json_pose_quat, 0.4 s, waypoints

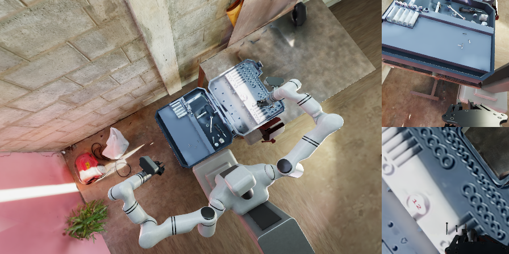R 319 -417 63, 0 0 -100, -58 -82 0, 14. L 314 325 128, 1 -41 -91, -97 -24 10, 19. Camera 320 122 1086, 11 -6 -99, -51 -86 0
{"right": {"position": [0.319, -0.417, 0.063], "rotation": [0.001, -0.953, 0.303, 0.001], "gripper": 0.014}, "left": {"position": [0.314, 0.325, 0.128], "rotation": [0.164, 0.775, -0.596, 0.129], "gripper": 0.019}}

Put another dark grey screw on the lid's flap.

{"right": {"position": [0.320, -0.418, 0.075], "rotation": [0.001, -0.953, 0.304, -0.001], "gripper": 0.015}, "left": {"rotation": [0.164, 0.776, -0.595, 0.129]}}
